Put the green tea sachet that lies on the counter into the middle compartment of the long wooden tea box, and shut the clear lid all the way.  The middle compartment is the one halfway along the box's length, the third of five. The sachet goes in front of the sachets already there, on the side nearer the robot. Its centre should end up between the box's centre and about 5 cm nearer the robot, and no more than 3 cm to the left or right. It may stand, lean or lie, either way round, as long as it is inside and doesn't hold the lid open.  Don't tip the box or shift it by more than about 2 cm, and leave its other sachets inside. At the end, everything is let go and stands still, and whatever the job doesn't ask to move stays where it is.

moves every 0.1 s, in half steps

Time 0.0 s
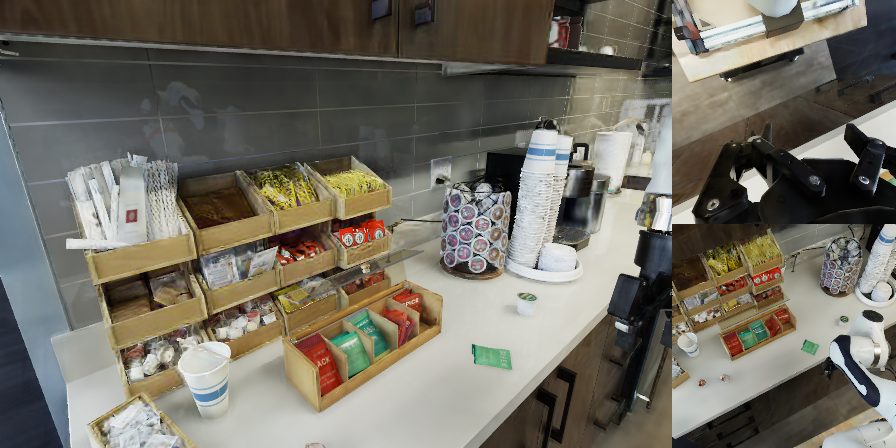C518 R605587354485597482405481475088e646495253

R487514522503490496500
R471528544505480495500
R460540565505468491500
R454548578506462489500
R462542575504464486500
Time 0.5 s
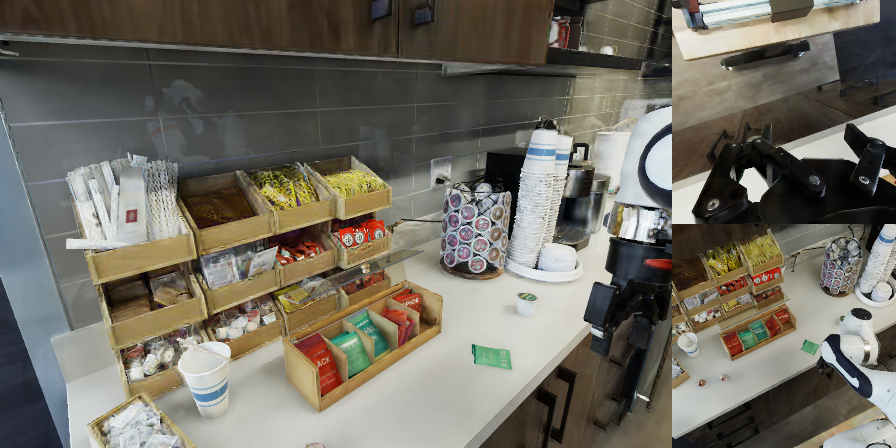C518 R599592360489598484409483462088e644491262

R464540581504462486500
R463540585504460486500
R468532576504464488500
R466534578502462486500
R464536581502460486500
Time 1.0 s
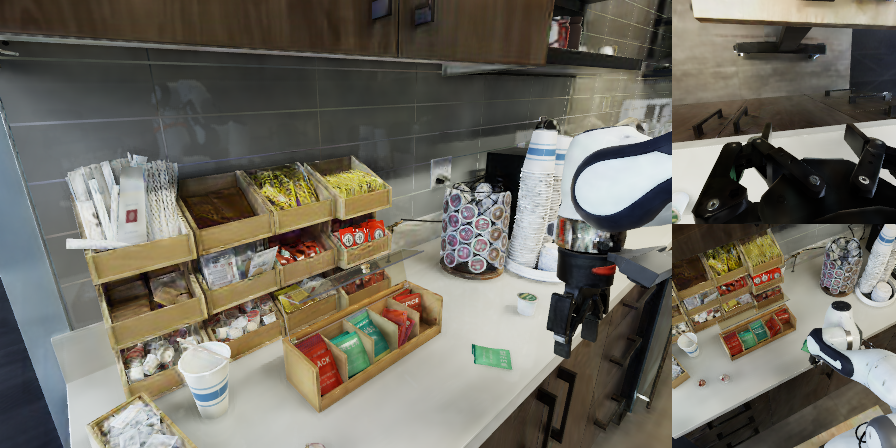C518 R592600371498599485418490444088e636486280

R469530572502466488500
R466534578502464486500
R464538581502460486500
R469532572502466488500
R462536575502464488500
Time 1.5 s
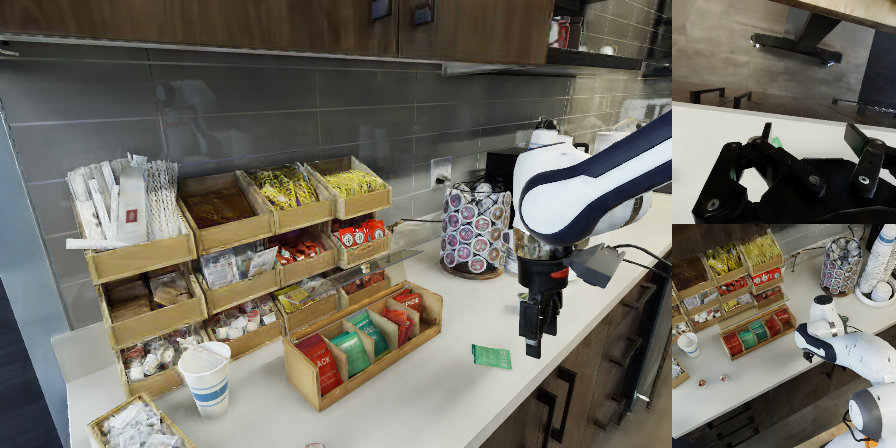C518 R586606382507599486431495428088e626485295

R460538581500460486500
R465532572500464488500
R462536575500464488500
R462536577500464488500
R464534576500466488500
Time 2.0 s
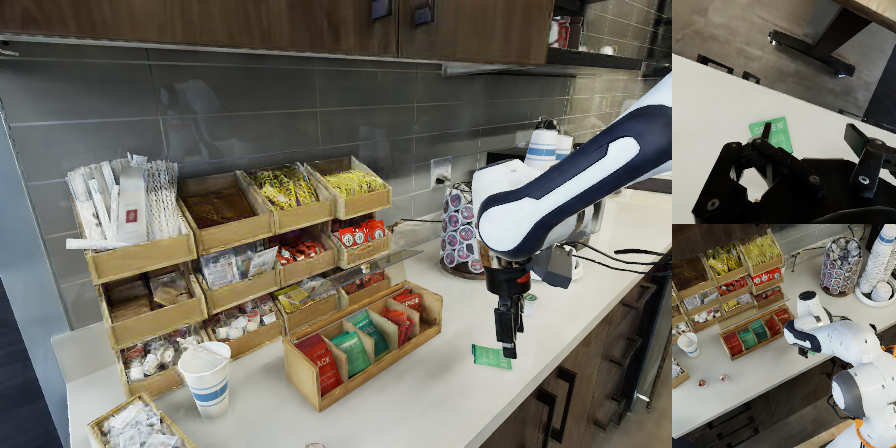C518 R580613392517598488447498415088e616488307

R467532570500470490500
R471526560499474492500
R476520553499478492500
R481514546499482494500
R484510538499484494500
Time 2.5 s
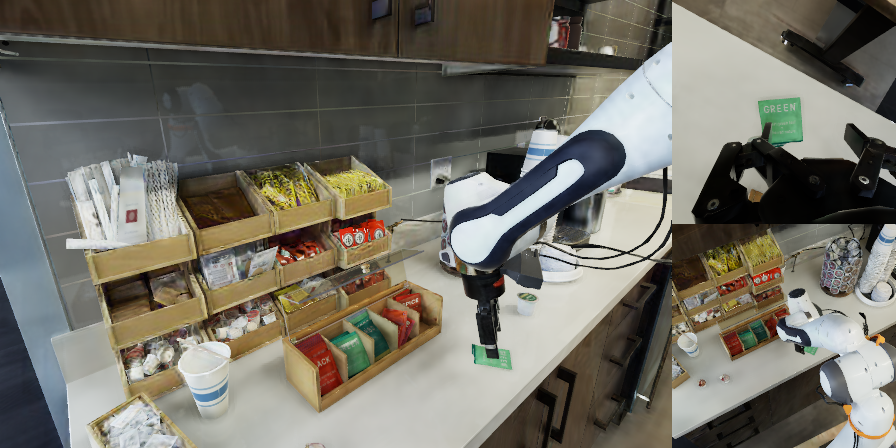C518 R575618400522597489458499409088e608492316

R487506532499486494500
R490504529499486494500
R490502527499488496500
R490502525499488496500
R493500521499490496500
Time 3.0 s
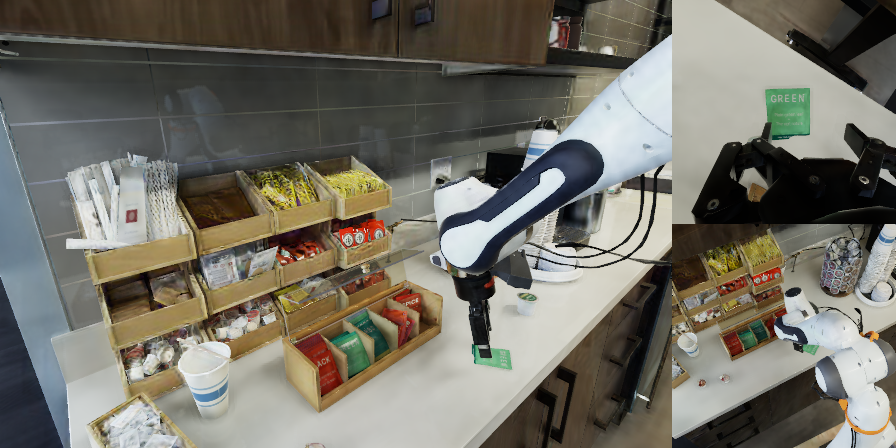C518 R573621403524597490463500407088e605494319

R496496516499492496500
R498494512499494496500
R500492510499494496500
R501490508499496496500
R501490508
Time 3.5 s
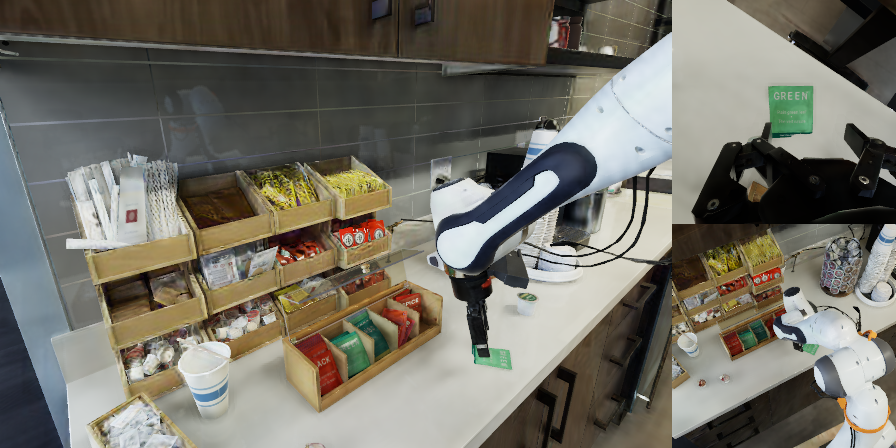C518 R572621404525596490465500406088e604495321

R499492506
R499496504
hold
hold
hold
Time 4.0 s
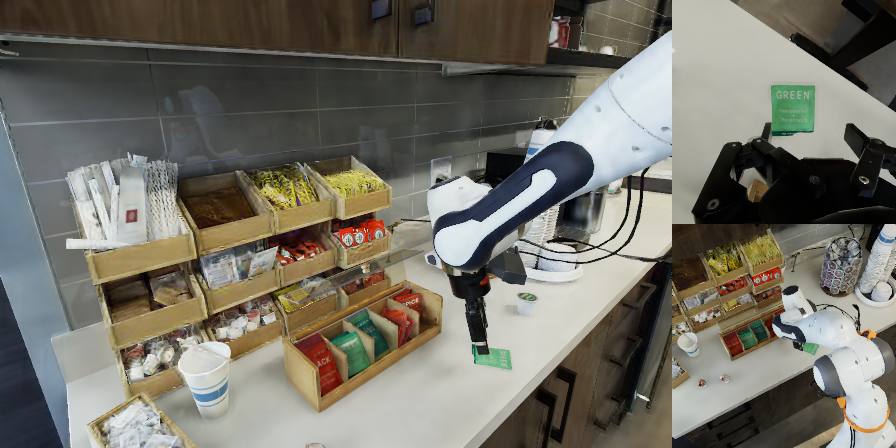C518 R572620405526596490466500406088e604496321

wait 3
R502512510
R505526519502498500500
R507532521502498500494
R507536523502498502494
R505534519502500502493
R504532517
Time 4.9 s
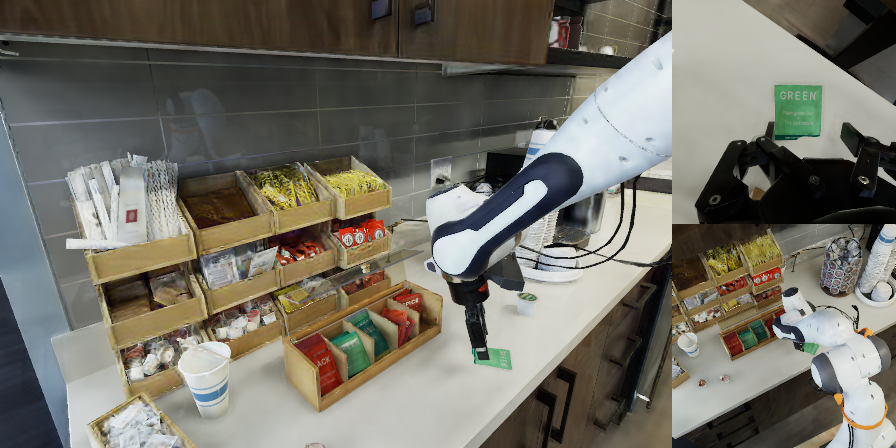C518 R573625406527596490467499406081e602497324

R500528514
R498526512
R498526512
R500526510
R500520510503500505494
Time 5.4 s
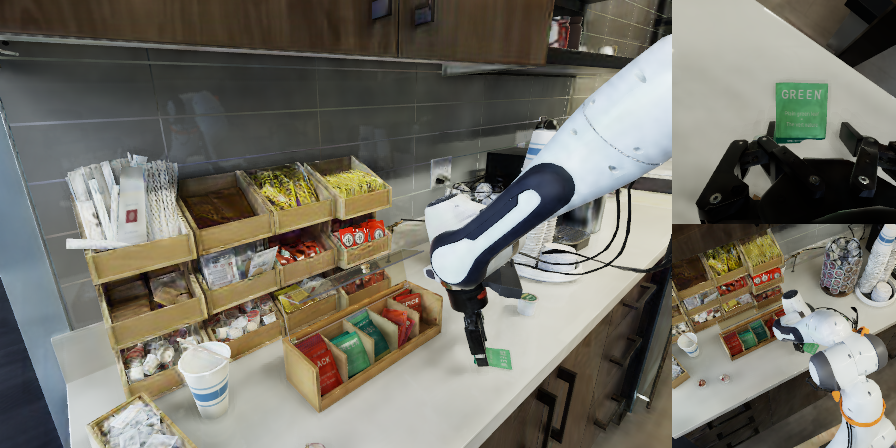C518 R573629407528596490467499406079e601499326

R500514510503502505494
R501508508503502505493
R501506508
R499504508503502505494
R499506508
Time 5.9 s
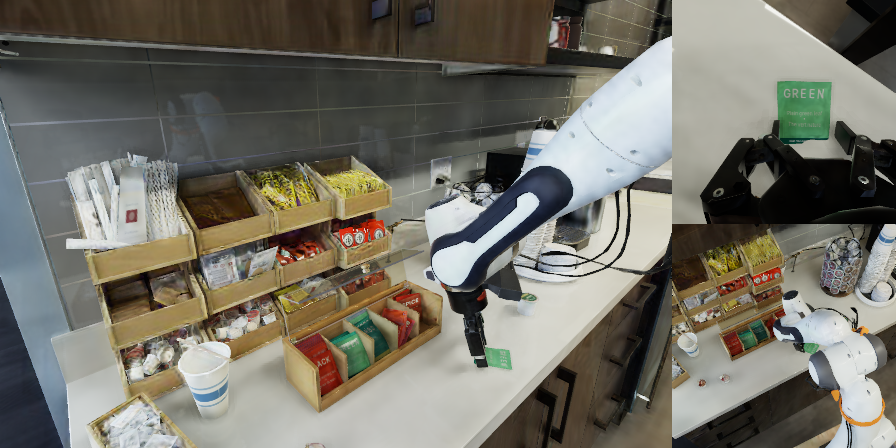C518 R573630408527596490467500406069e601499326

R499506504502502502493
R500506500
R500504498500500502492
R499504496
R501504496500500502493
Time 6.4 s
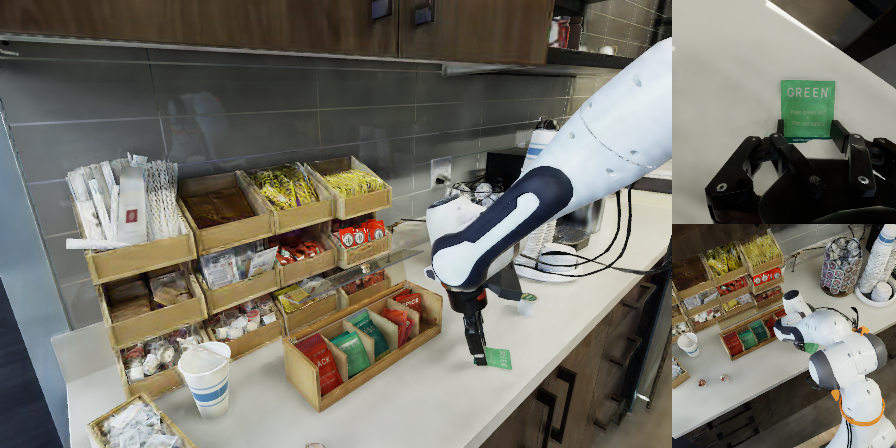C518 R573630408526596491467500406061e601499326

R501506496500500502495
R501496496500500502460
R498486498500500502460
R498470500500500500460
R498456500
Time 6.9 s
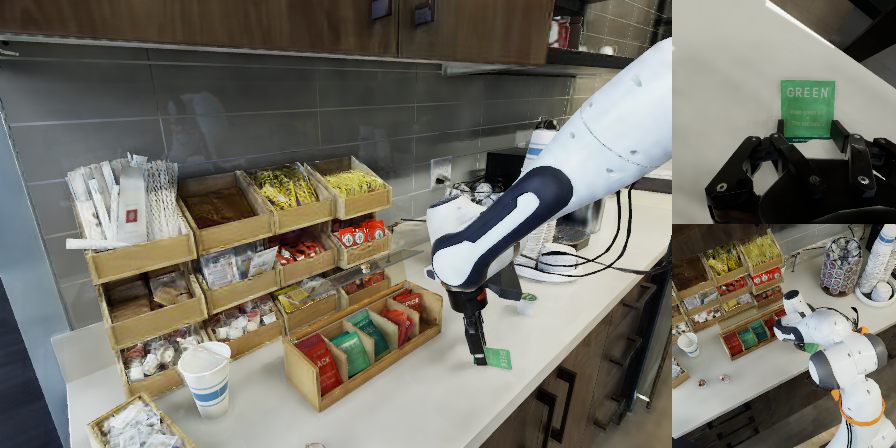C518 R573630409526596491467500406061e601499326

R498430500
R498408500
R501416496
R503434494
R503456490
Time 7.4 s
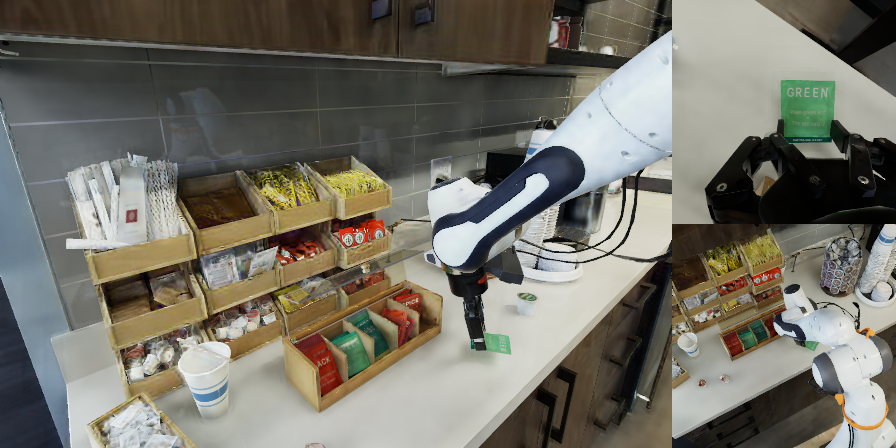C518 R572621410525597492466501406061e603497323

R503472490
R503478490
R501480494
R499482496
R498488498
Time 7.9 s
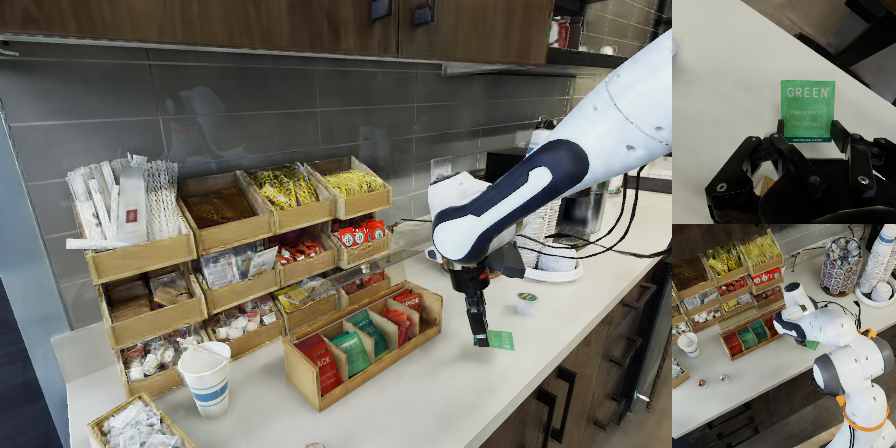C518 R573618409526596491466500406061e604496322

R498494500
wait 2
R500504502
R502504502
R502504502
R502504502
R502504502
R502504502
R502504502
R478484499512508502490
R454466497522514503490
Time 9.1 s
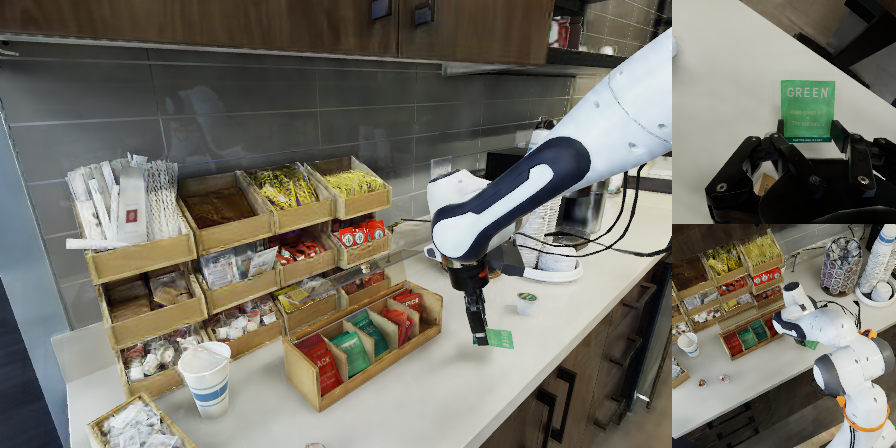C518 R572617408526596492466501406061e604495321

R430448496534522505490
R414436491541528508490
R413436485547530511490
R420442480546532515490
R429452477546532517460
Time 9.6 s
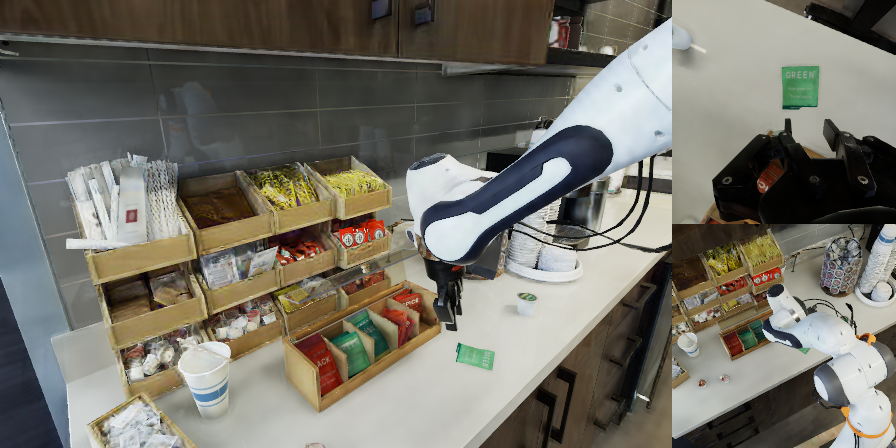C518 R556608409522597512452522415040e604493315

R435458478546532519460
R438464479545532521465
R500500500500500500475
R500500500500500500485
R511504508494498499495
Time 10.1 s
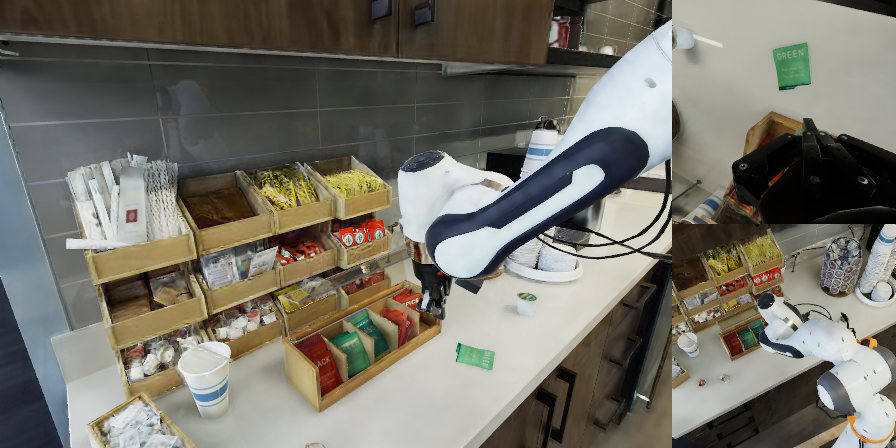C518 R549604408520595525443532424000e606491310

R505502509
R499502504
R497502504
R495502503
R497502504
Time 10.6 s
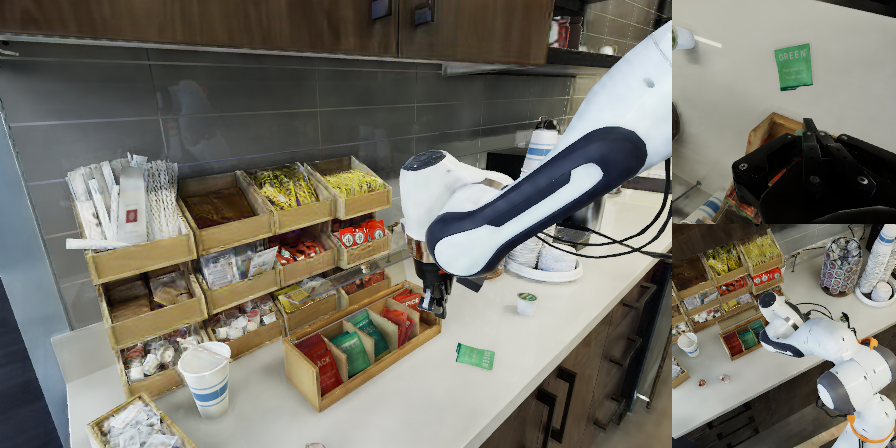C518 R549604408520595524443531424000e606491310

hold
hold
hold
hold
hold
hold
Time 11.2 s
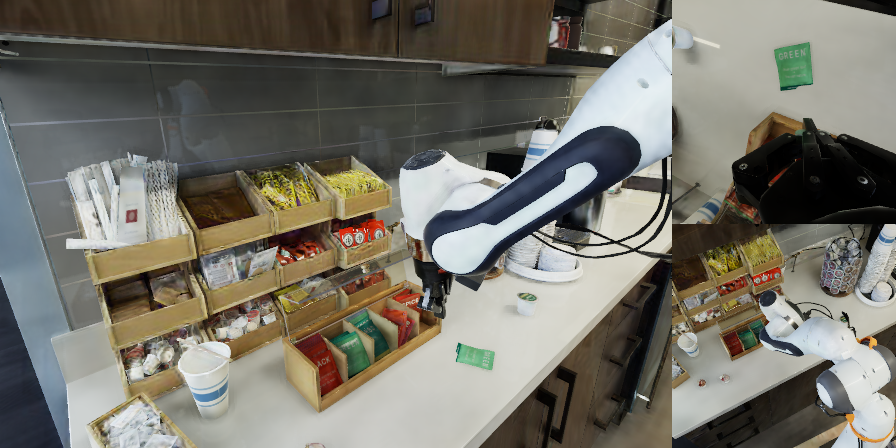C518 R549604409520595523443530424000e606491311

R514516498492496499540
R529532498486494498540
R545552499476492498540
R552560502470490500540
R542548502476492500540
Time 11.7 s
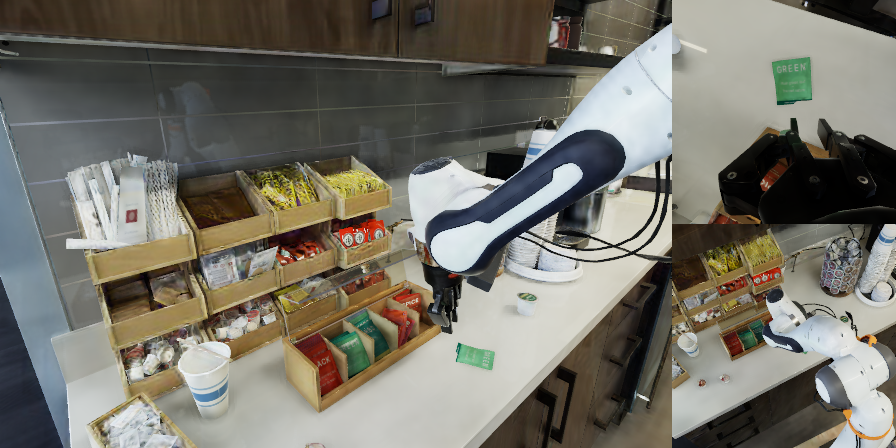C518 R555611408519597512446521418036e605492314

R535542507476492500540
R527536506478492501540
R523534506478492501538
R517526507484494500529
R515522508486494500520
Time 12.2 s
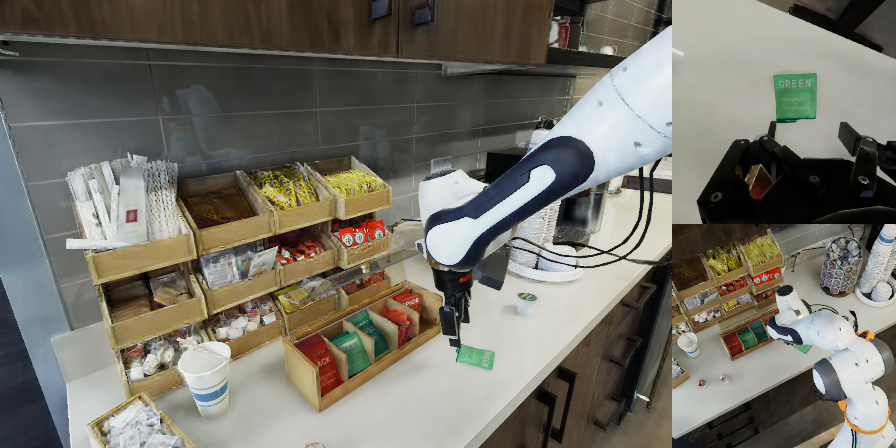C518 R561617408519598499450509414082e603495319

R511520508488496500511
R509518507490496500500
R511516510490496500500
R511516510490496500500
R511516510490496500500
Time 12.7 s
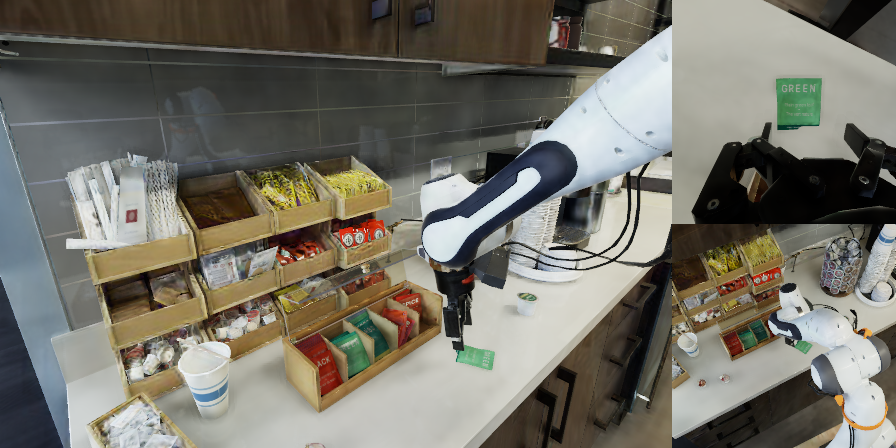C518 R563621409518598492453502412088e602497323

R509516507490498500500
R505510507494498499500
R503506507
R499502504
hold
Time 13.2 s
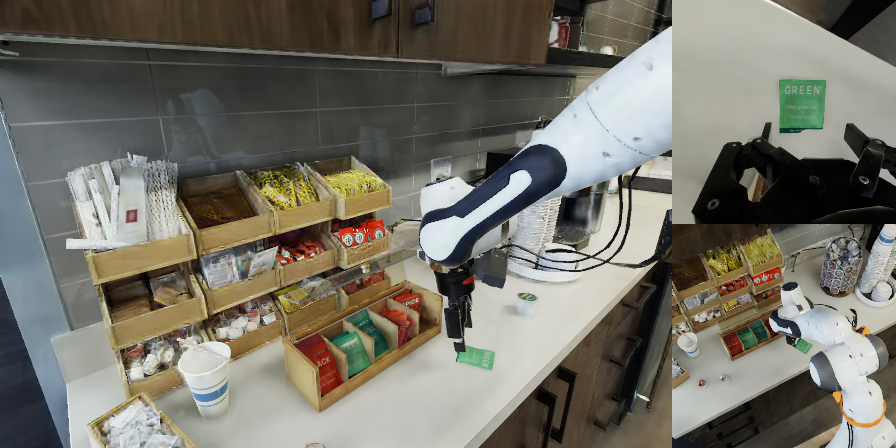C518 R564622410518598489454499411088e601499325

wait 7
R504514499
R509526497504502501500
R509532497504502501494
R508536499504502501493
R506532499504502501492
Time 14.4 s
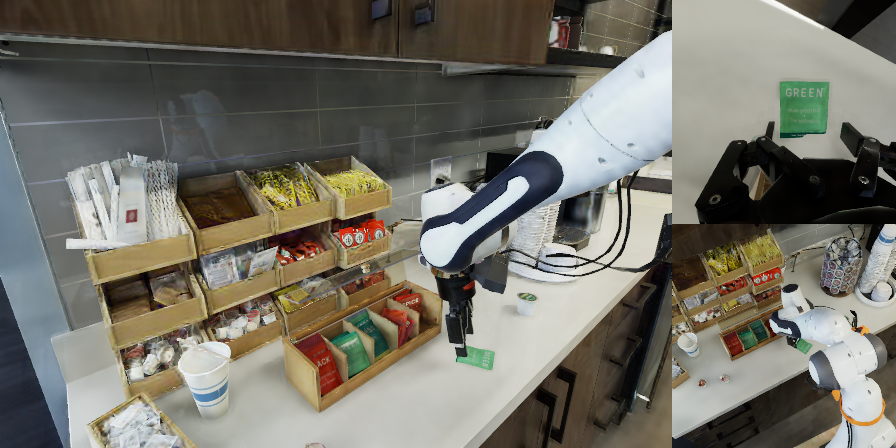C518 R565626409519598488454498411081e600500327

R504530501
R502526500506500501495
R500526500
R500518498
R500512498
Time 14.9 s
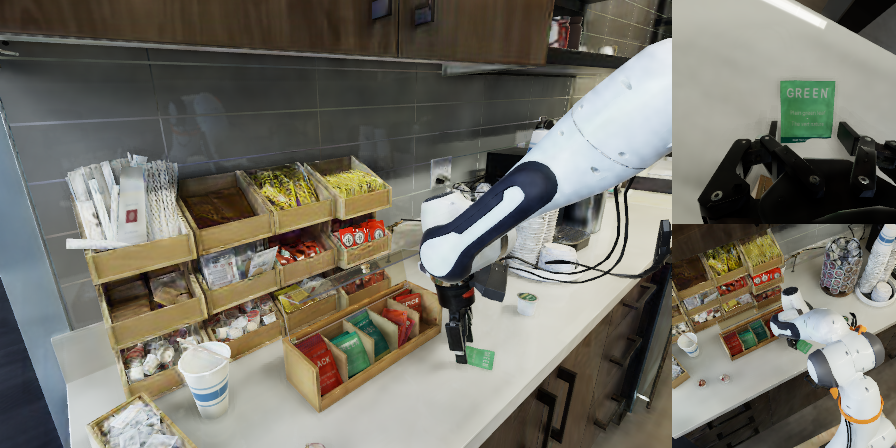C518 R565630409519598488454498411076e599501328

R502508498506502501495
R502504498506502501495
R502504498506502501493
R502504498
R505500497502500500493
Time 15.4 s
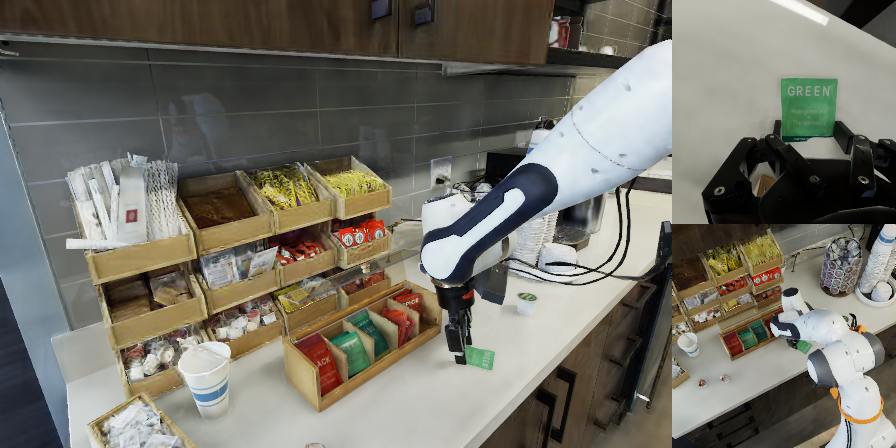C518 R564630410518598490453500412067e599501328

R505502495
R505502493500500498493
R503504492
R505504493498500498493
R505506495498500498495
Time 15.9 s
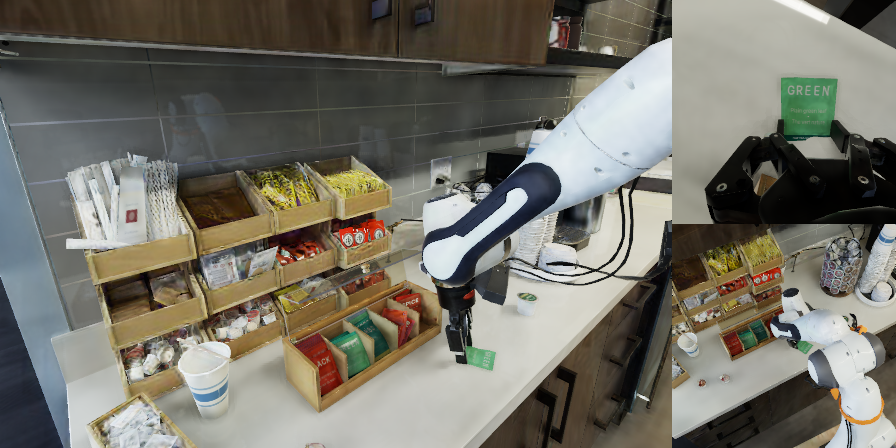C518 R565630410518598491453500412061e600500328

R503496496498500498460
R502486498498500498460
R502470500498500498460
R502456500
R500430502
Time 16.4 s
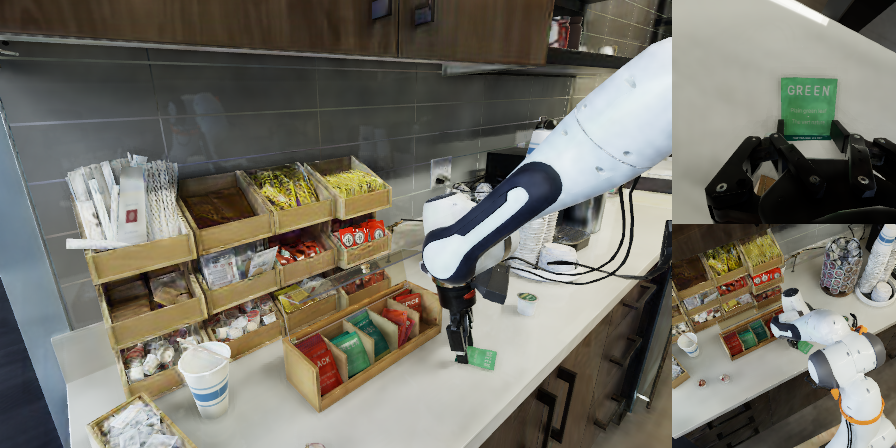C518 R565629409518598490453500412061e600500327

R499408504
R497418506
R495436505
R495458507
R495474507
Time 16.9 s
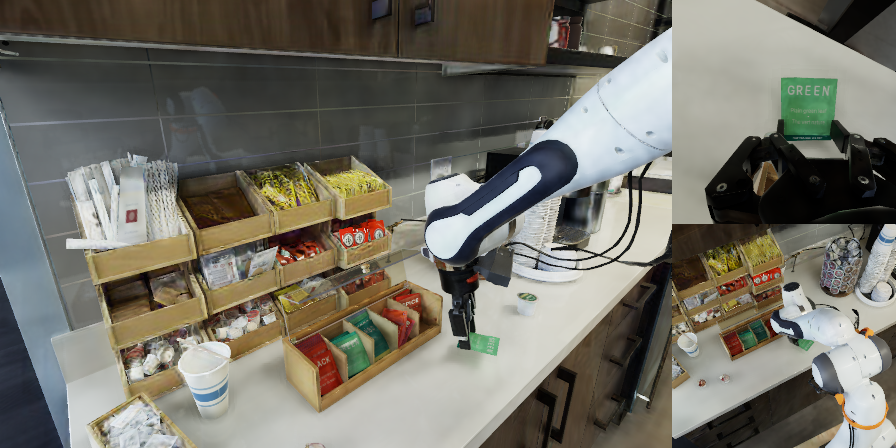C518 R565621409518598491453500412061e603497323

R495482507
R495482507
R495482507
R495484507
R497490506
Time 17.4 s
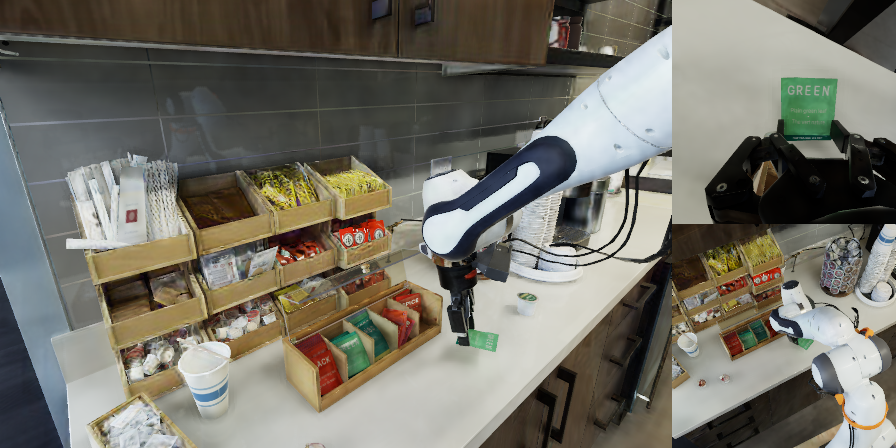C518 R565618410519598490453500412061e603497323

R499496504
hold
R502504500
R502504500
R502504500
R502504500
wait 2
R500504500
R500504500
R480486497514506502490
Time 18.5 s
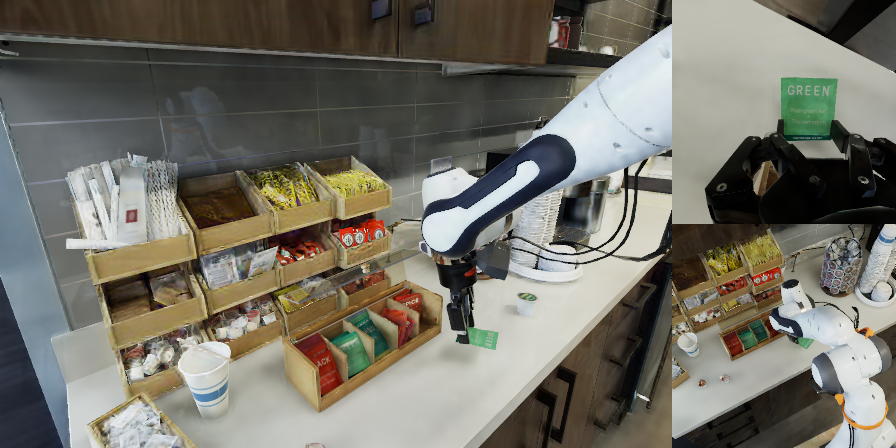C518 R565618410519598490453500412061e603497323

R462468496528514504490
R443452491540522506490
R434438482543524508490
R433432478545526511490
R437434476546526515490
